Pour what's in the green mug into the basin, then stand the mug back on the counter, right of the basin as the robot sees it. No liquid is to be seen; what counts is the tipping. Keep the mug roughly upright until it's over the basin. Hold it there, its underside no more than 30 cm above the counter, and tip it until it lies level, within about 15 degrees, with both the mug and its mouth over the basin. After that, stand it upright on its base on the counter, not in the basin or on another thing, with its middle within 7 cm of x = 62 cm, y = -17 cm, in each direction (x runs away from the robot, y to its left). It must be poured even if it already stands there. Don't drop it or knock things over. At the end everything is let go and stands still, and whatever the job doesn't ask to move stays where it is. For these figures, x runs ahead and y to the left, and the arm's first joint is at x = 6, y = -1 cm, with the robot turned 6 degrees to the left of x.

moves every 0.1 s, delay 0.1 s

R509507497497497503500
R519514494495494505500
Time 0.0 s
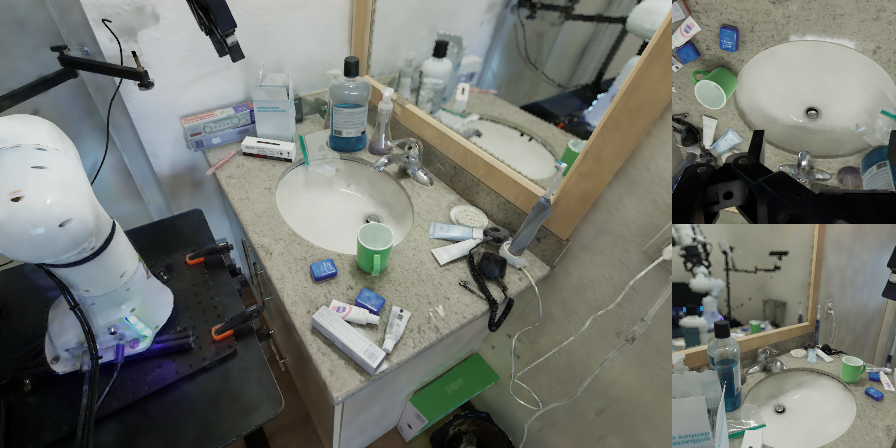C545 R455558405532595494450522584087e358507316

R530522491492491508500
R539527489490489509500
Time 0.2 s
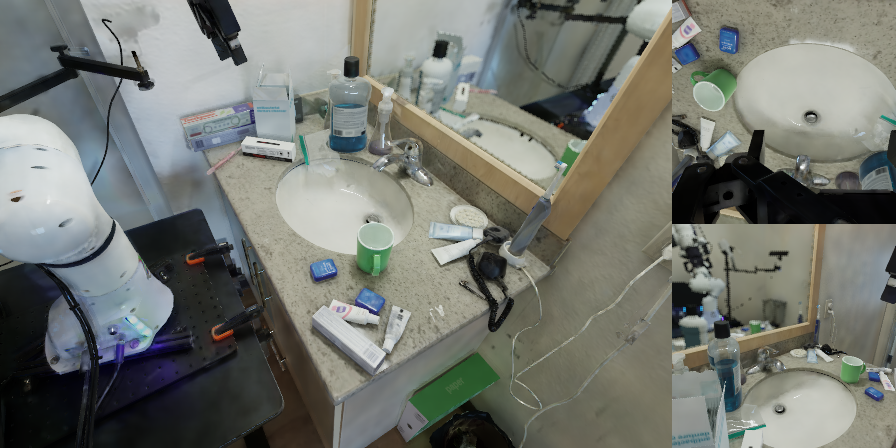C545 R458561404529595492447523582087e361505317

R541527490490489509500
R543527491490488509500
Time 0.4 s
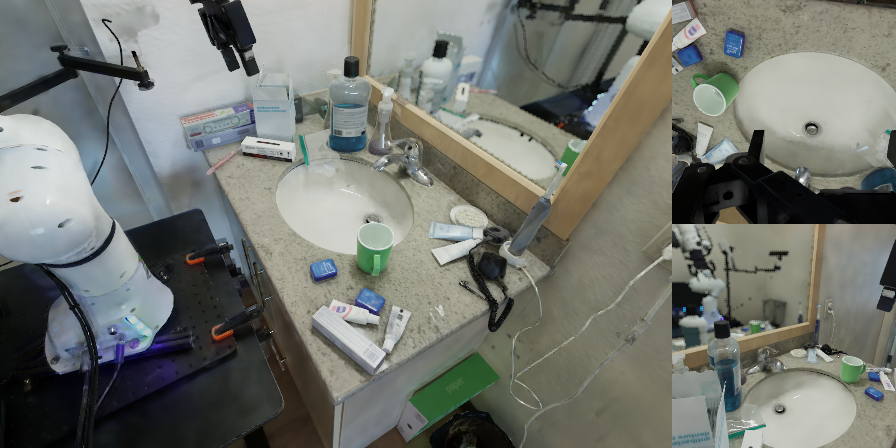C545 R463566401524596489442524578087e365502320

R544525492490488510500
R542521493490488509500
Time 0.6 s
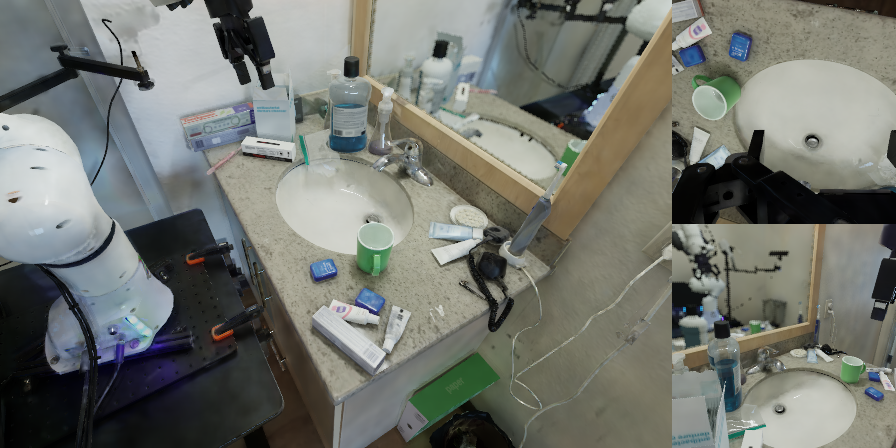C545 R468571400520597485436525573087e370499324

R543521494490488509500
R544522494490487509500
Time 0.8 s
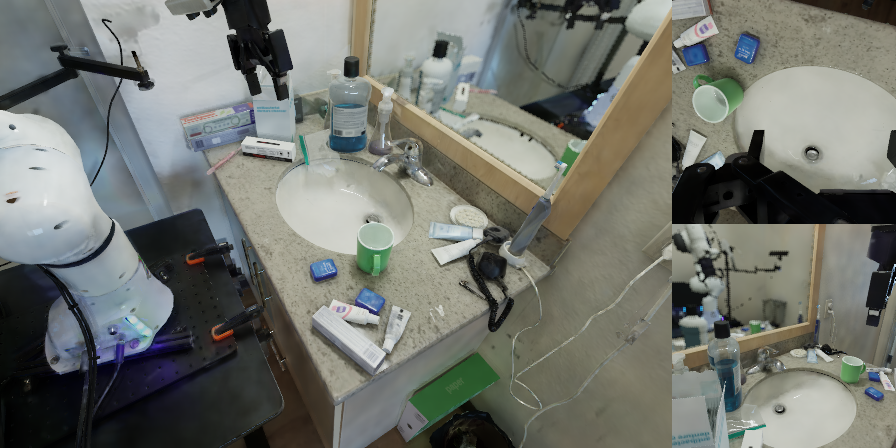C545 R473574398516597481431525568087e376496327

R542521494491488509500
R544523493491488509500
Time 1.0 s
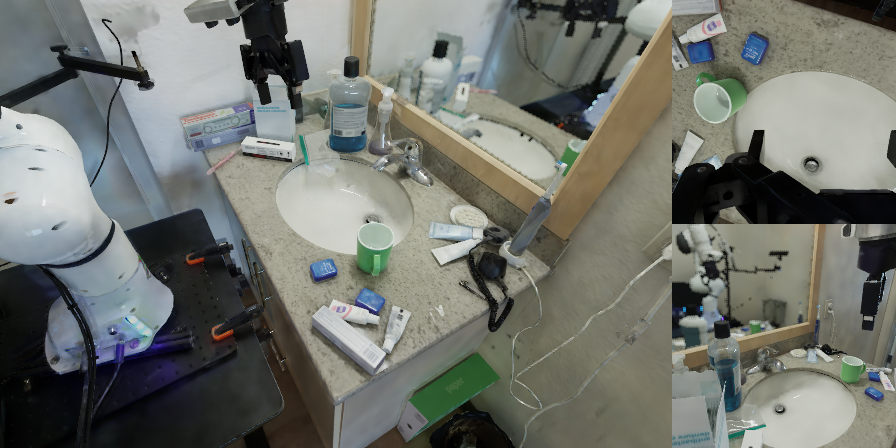C545 R478578397512596477426525563087e382494331

R545523492490488509500
R544522493490488509500
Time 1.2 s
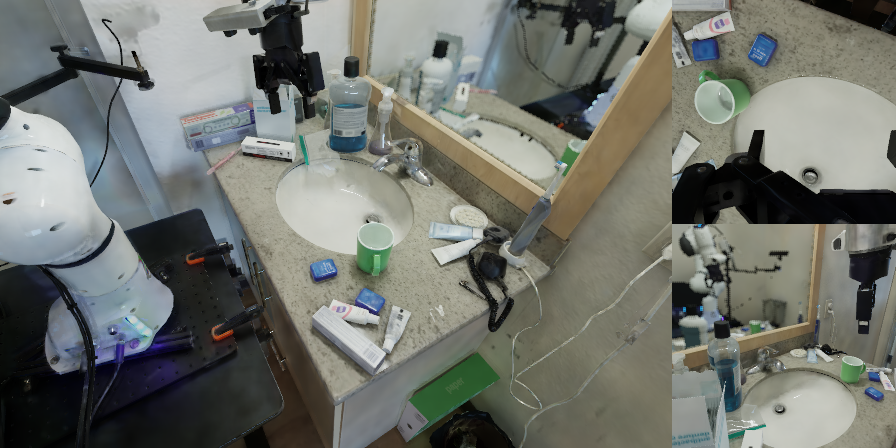C545 R483582395509596473422524558087e389492335

R544523493490488509500
R544524492490487510500
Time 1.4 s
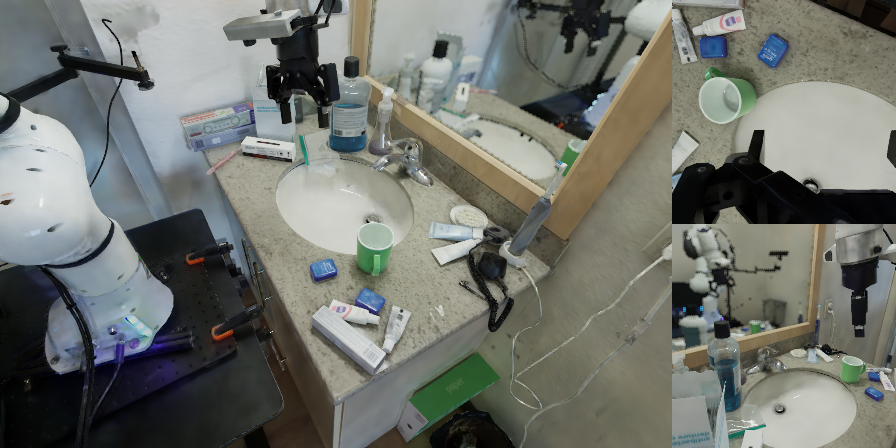C545 R487585394507595470419523554087e394491338

R542523491490488510500
R542523489490488510500
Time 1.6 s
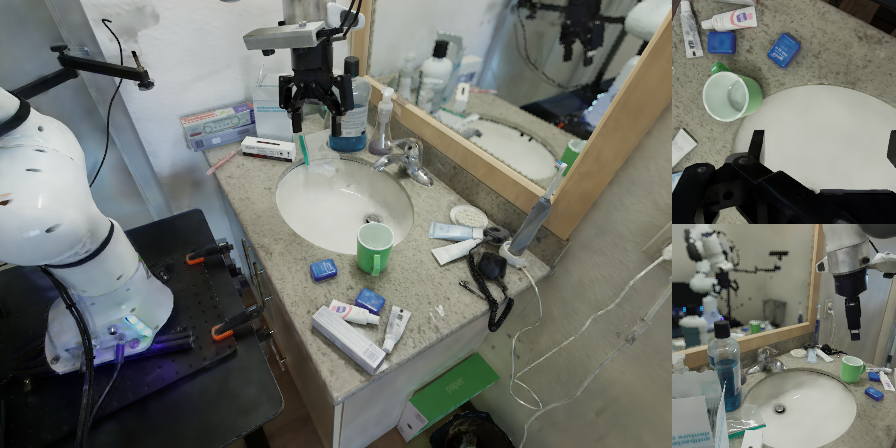C545 R494590393504594465414521546087e403491343

R542524488489488511500
R539522488489489510500
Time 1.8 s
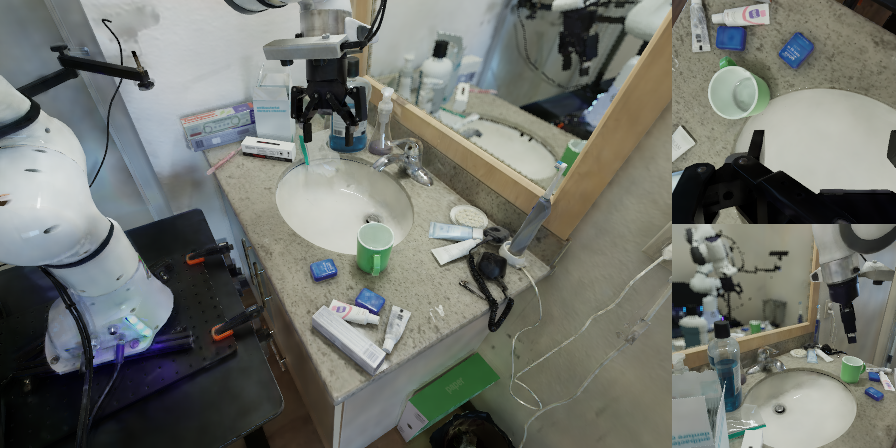C545 R498594392503592462411520542087e408492345

R539523487489489511500
R540524486488489511500
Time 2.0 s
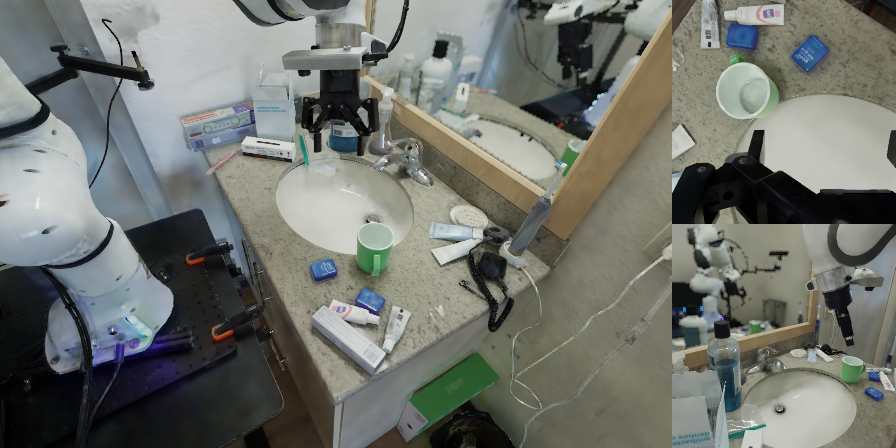C545 R504599389500590457408517535087e417493350

R538522486489489510500
R537523485489489510500
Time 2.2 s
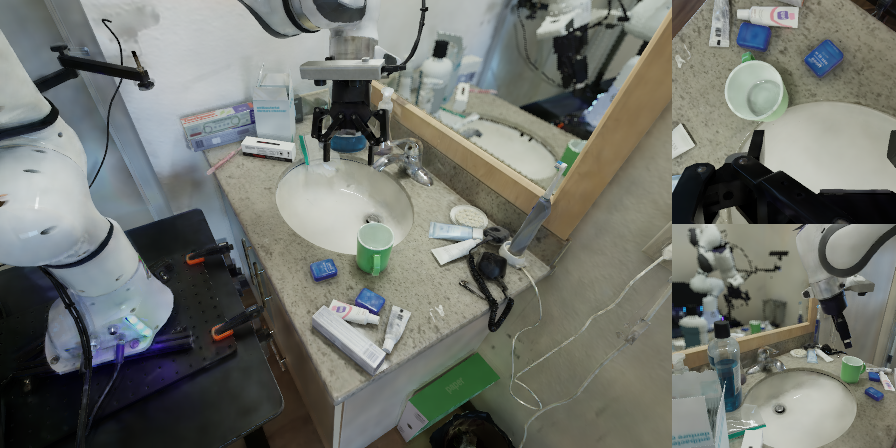C545 R508602388498588453406514530087e422495352

R534522485489489510500
R531520485490490509500
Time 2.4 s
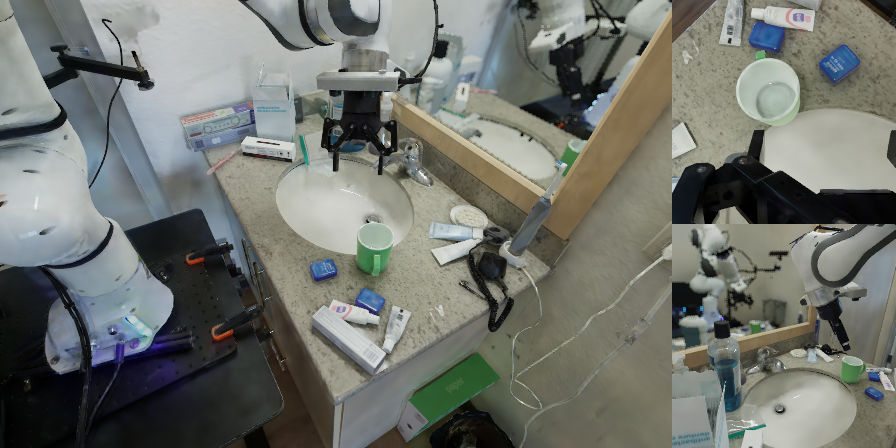C545 R512607386497586449404511524087e428497355

R526515488491492508500
R521512488492494507500
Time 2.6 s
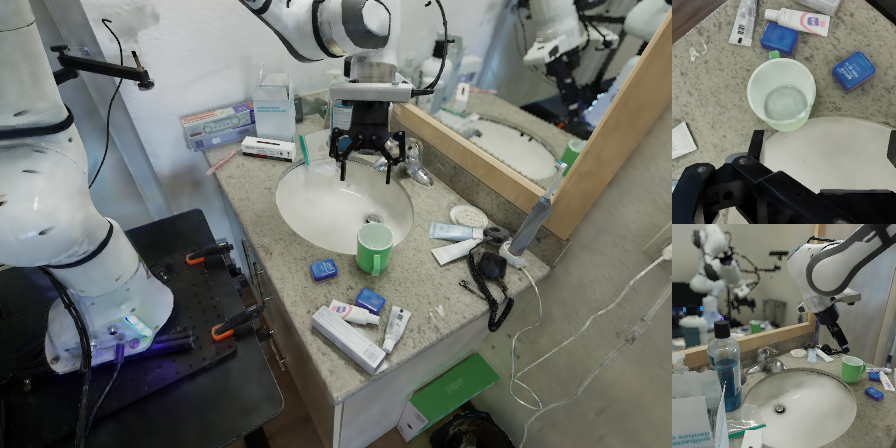C545 R517612384496583444402507518087e434500358

R517508488493494506500
R514506489494495505500
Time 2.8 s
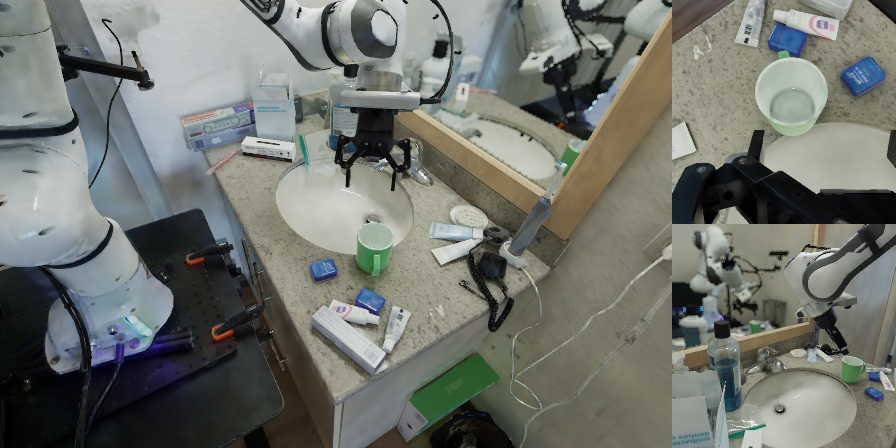C545 R518614383495581442401505516087e436502359

R511504489495496504500
R510502490496496503500
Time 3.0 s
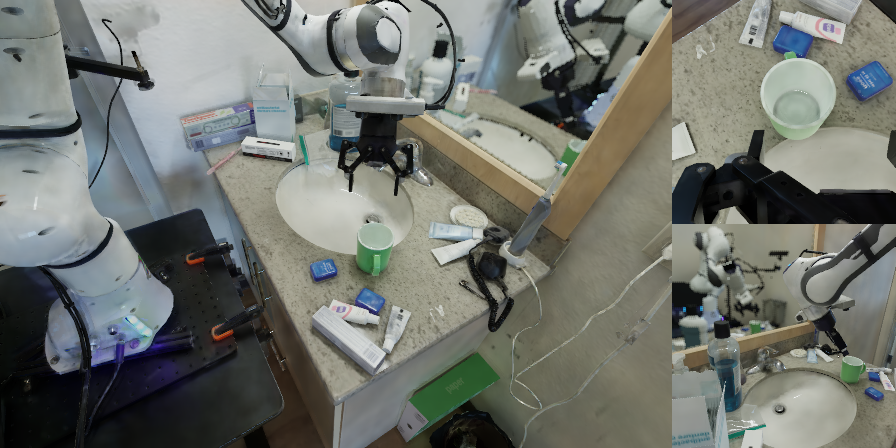C545 R520616382494580440401503514087e439503360

R509501490496496503500
R509501490496496503500
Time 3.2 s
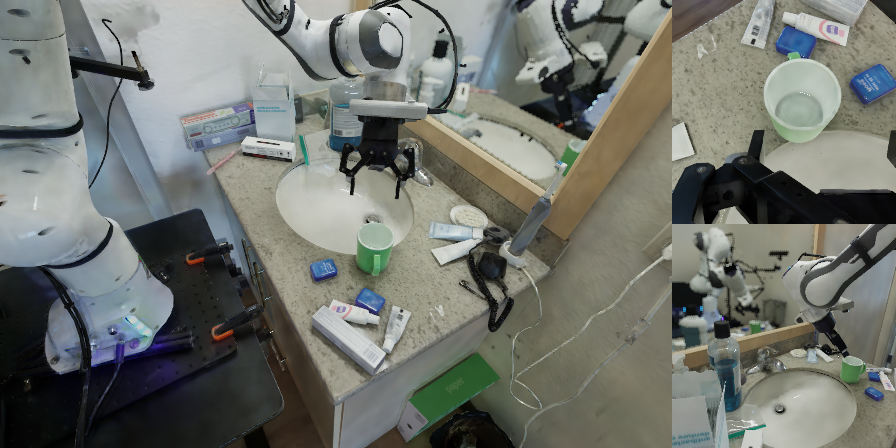C545 R521617381494579439401502512087e440504360

R509501490496497503500
R508500491496497502500
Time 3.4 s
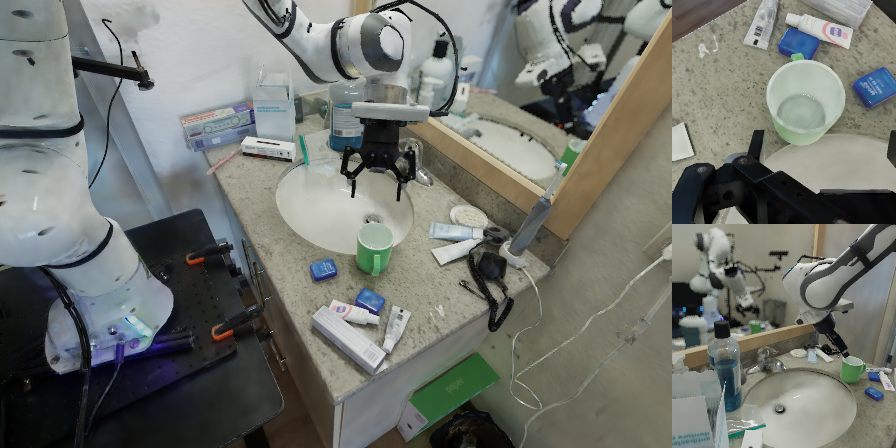C545 R521618380494578438401501511087e441505361

R507498493497498501500
R506496494498498501500
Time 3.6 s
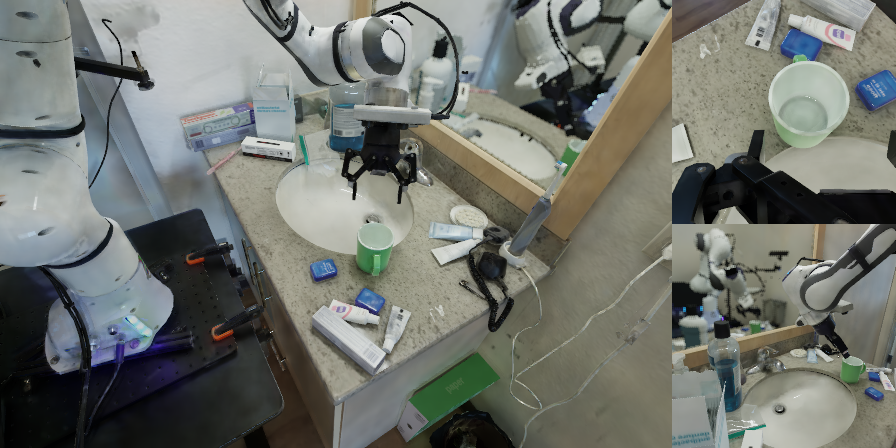C545 R521619379494578438401501510087e441505361

R505494495
R506494495
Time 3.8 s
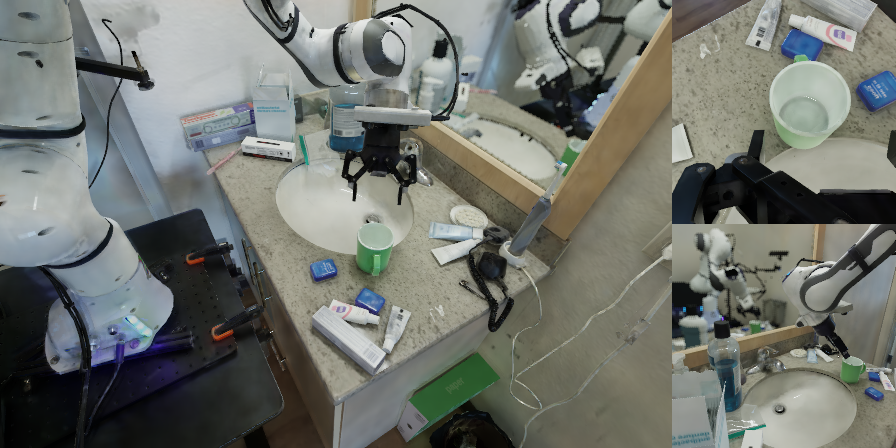C545 R522619379494578437400500510087e442505361

R505494495
R504495496
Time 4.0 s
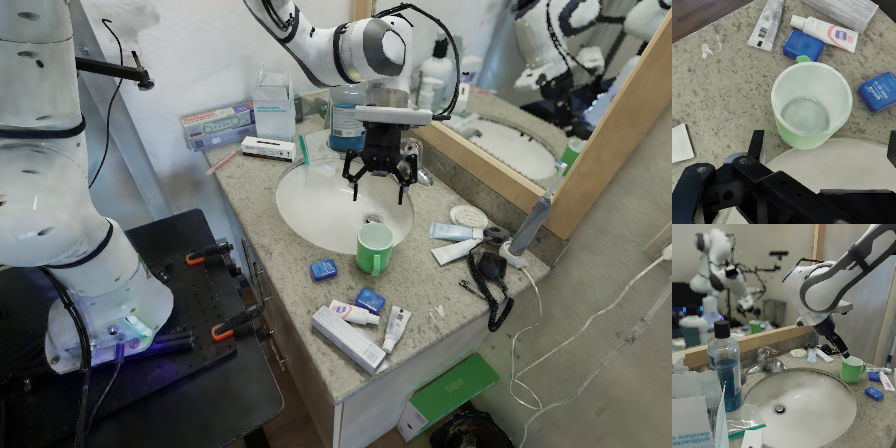C545 R522618379495577437400500509087e442505361

R502497497
R501498499
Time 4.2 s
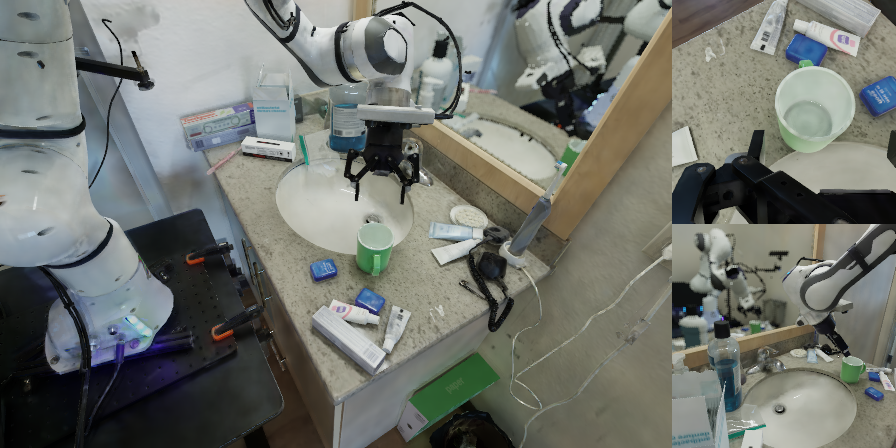C545 R523618378495577437400500509087e442505361

hold
hold
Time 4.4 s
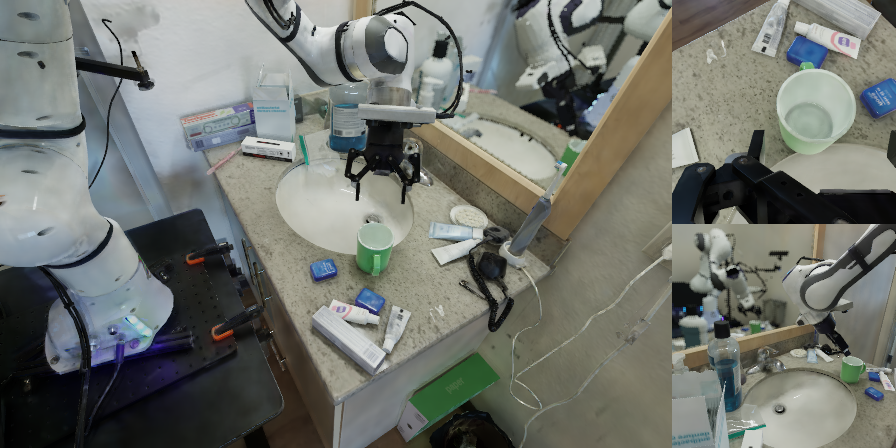C545 R523617378495577436400500509087e442505361

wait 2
R498512491
R497523481
R496525479
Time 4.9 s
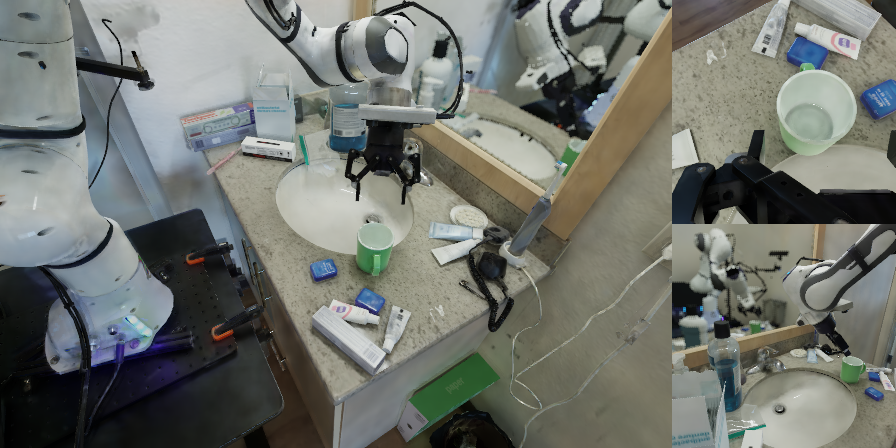C545 R523618377494576436400500509087e442506361

R496532475
R496536474
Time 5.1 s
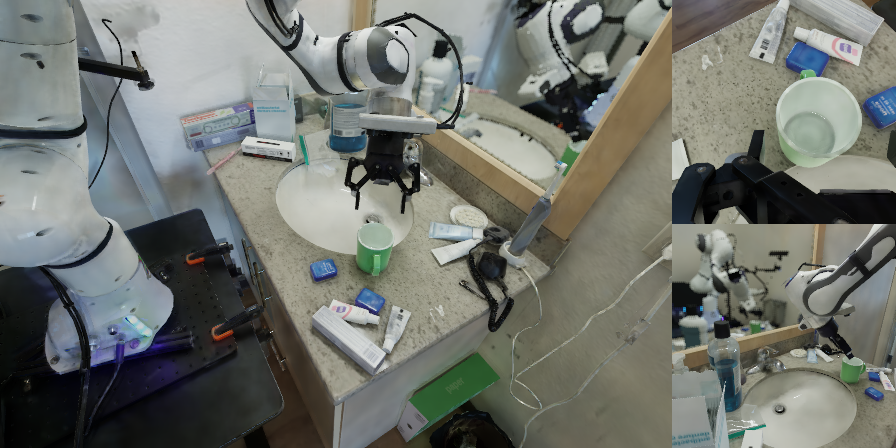C545 R523623373493575435400498509087e444506360

R495535475
R495534477502500497500
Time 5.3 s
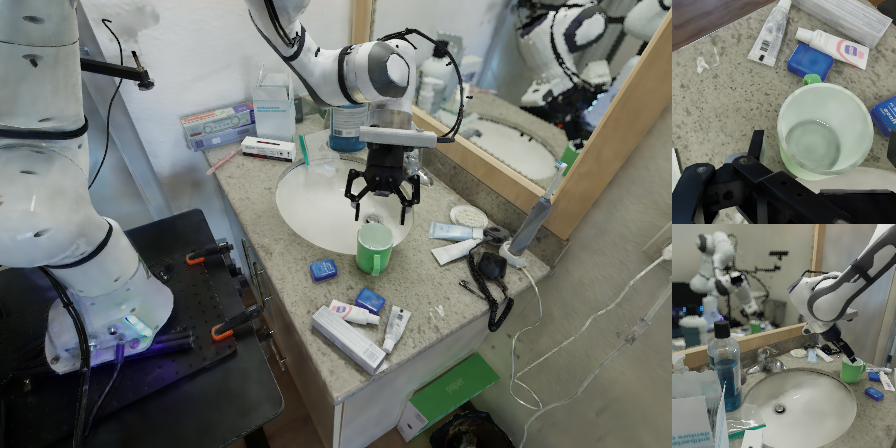C545 R523627368493575435400498508087e445507360

R495523486502501497500
R495514494502501497500
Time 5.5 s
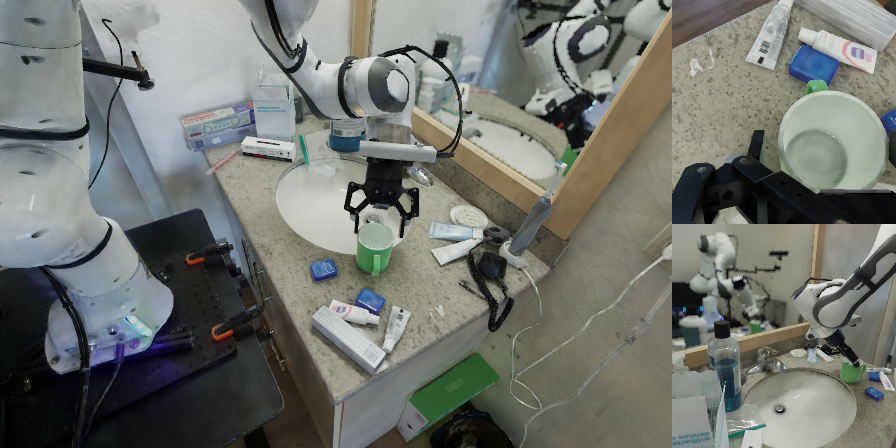C545 R522630366493575434400497508087e446507360

R496508500502501496500
R497505502503501496500
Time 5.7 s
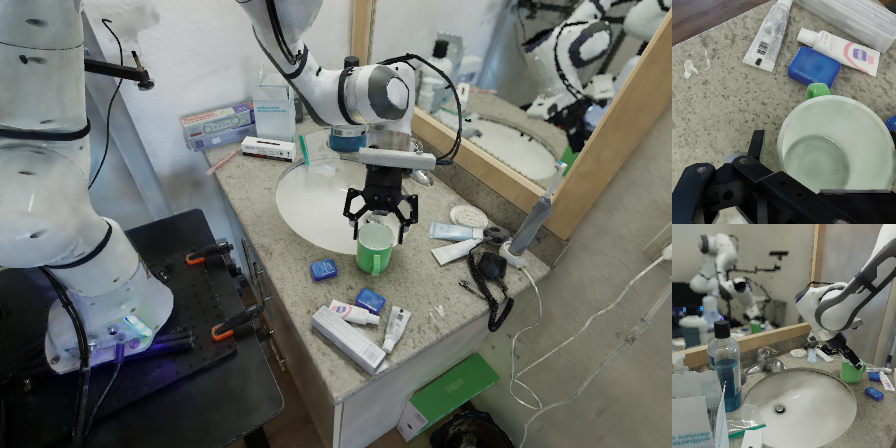C545 R522632364492575434400497508087e446508359

R497505502503501496500
R497504502503501496500
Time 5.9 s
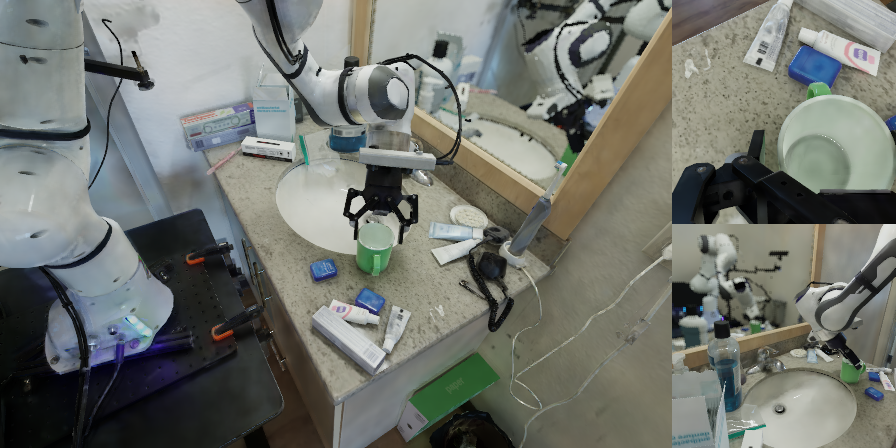C545 R522632365493575435400497508087e446508359

R496503501502501497460
R497500499501501497460
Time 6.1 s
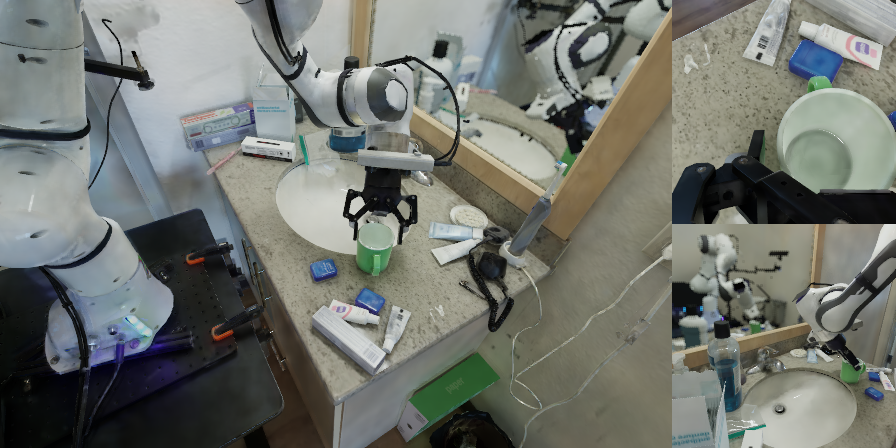C545 R522633365493576435400498508086e446508359

R498498499501501498460
R499497499500500499460
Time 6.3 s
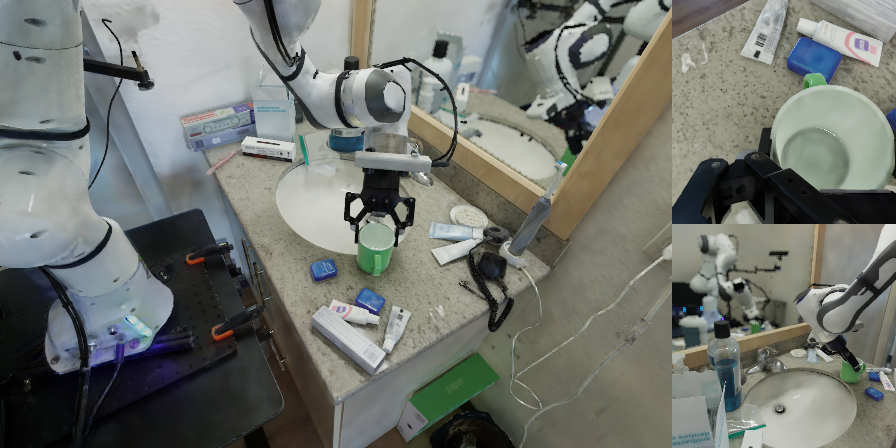C545 R522634365494576436400499509076e446507359

R500497499500500500460
R500498499500500500460
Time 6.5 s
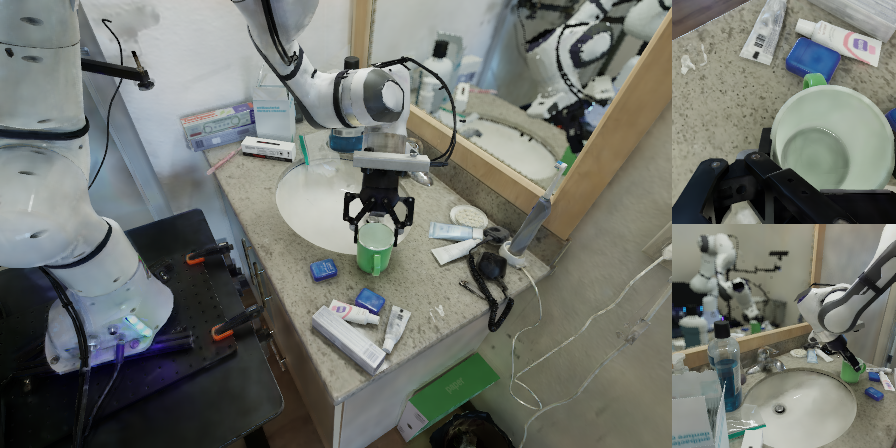C545 R521633365494577436400500509076e445507359

hold
hold
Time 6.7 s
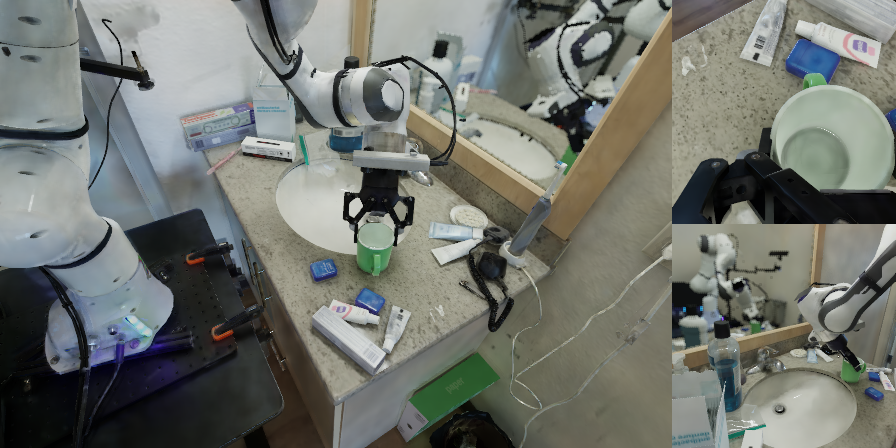C545 R521633365494577436400500509076e445507359

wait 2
R501489501
R501477501
R500464500
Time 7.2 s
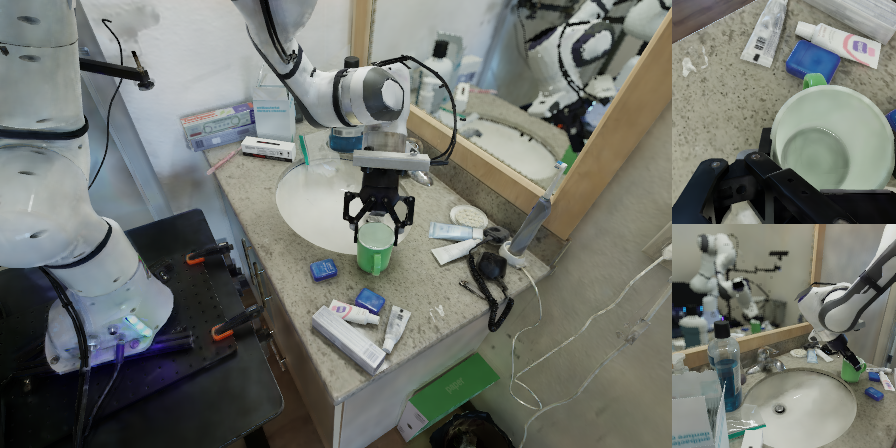C545 R522632365495577436400501509076e444506358

R499453500
R496455500
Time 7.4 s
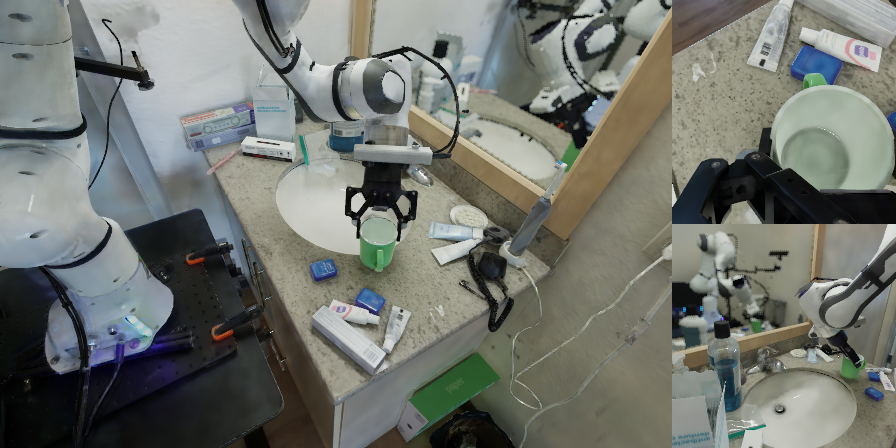C545 R523626365497577436400503509076e442504357

R494462501499499504490
R492476503500500505490
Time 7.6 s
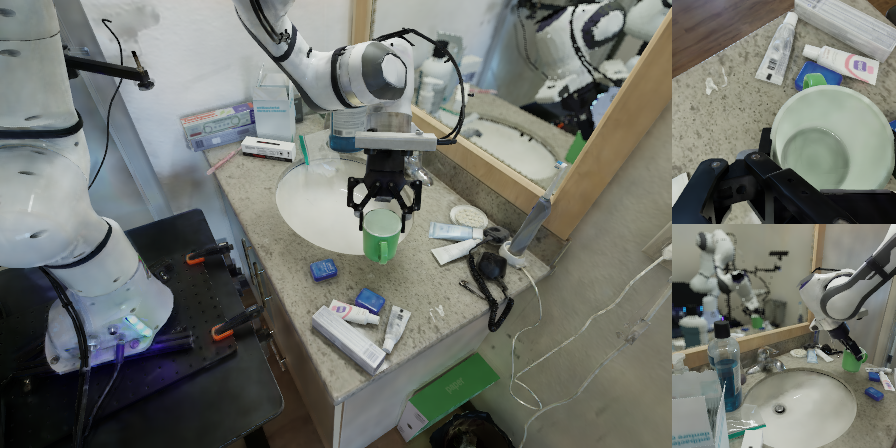C545 R523621364498577436400504509076e439503356

R492488504500500505490
R492496504500500505490
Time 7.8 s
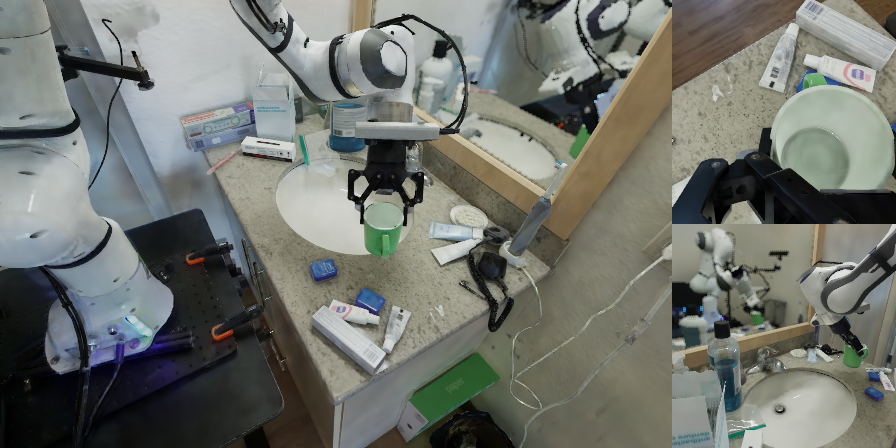C545 R524617364498577436400505509076e437501355

R492499504500500505490
R492499504500500505490
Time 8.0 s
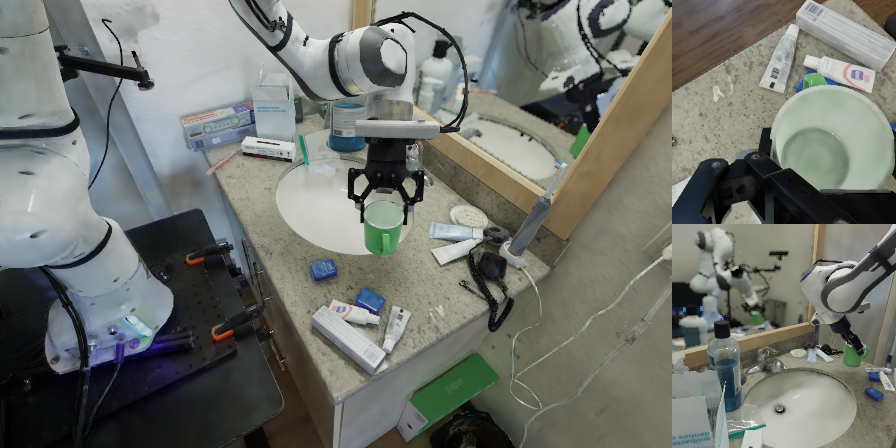C545 R523617364498577436400505509076e437501355

R492498504500500505490
R494498504500500505490
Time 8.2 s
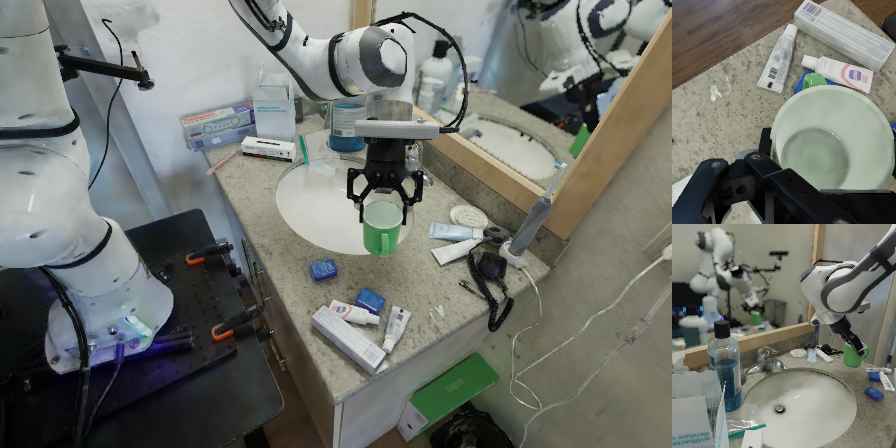C545 R522617364497577436400503509076e437501355

R497498503500500503490
R500498502
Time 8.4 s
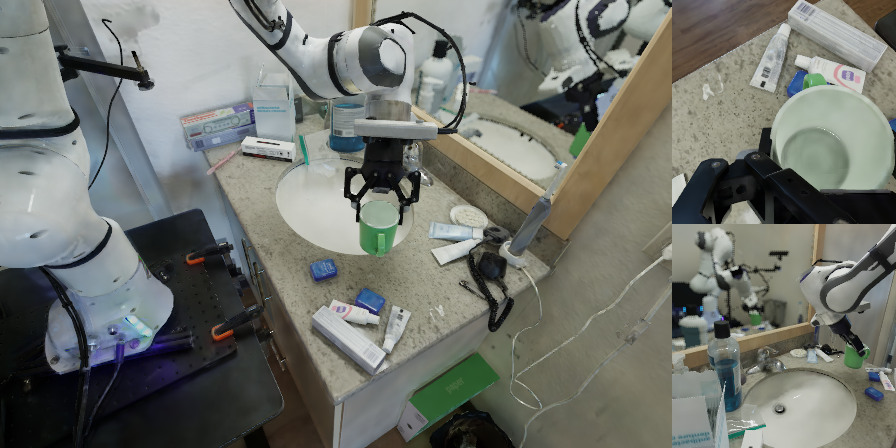C545 R521617364495577436400501508076e437501355

R502498502
R502499501
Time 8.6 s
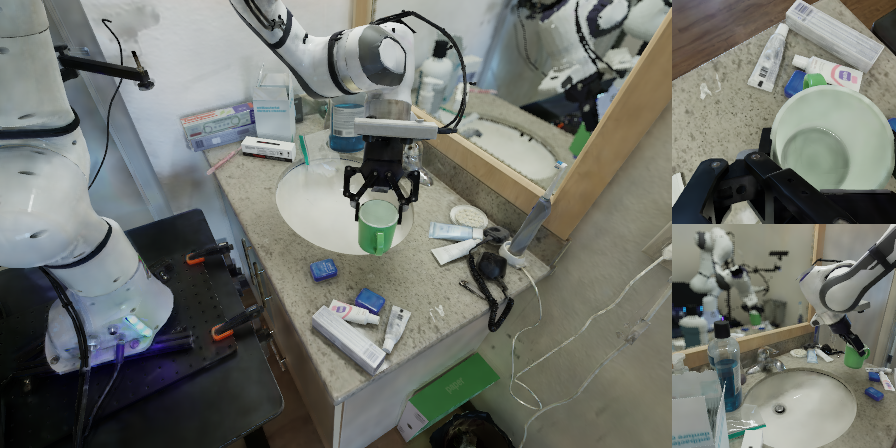C545 R521617365495577436400500508076e437501355

R502500501
hold
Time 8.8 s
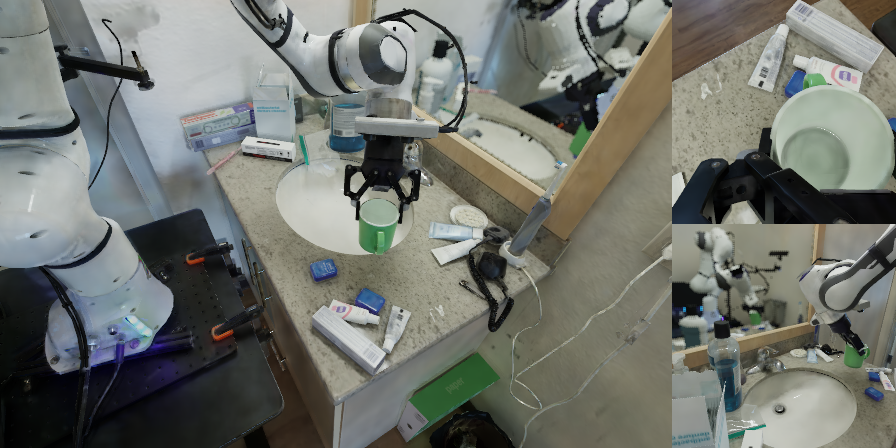C545 R521617365495577436400500508076e437501355

hold
hold
R501502500
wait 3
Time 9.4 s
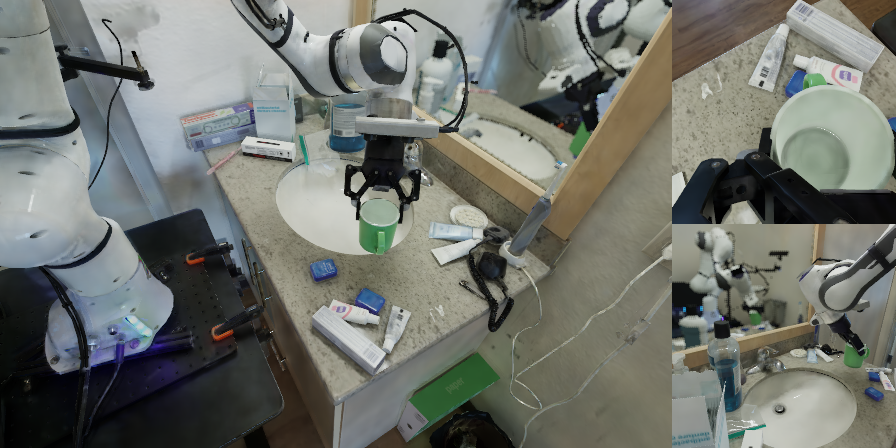C545 R521617365495577436400500508076e437501356

hold
hold
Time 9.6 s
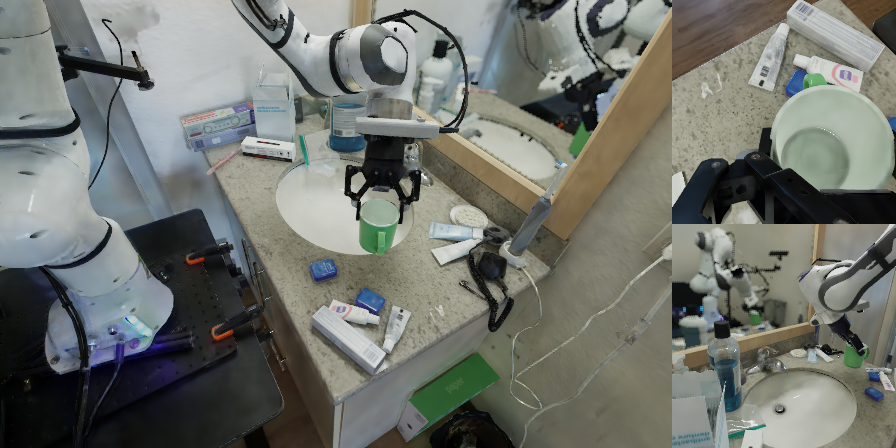C545 R521617365494577436400500508076e438502356

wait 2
R497500509500496500490
R494500518500491500490
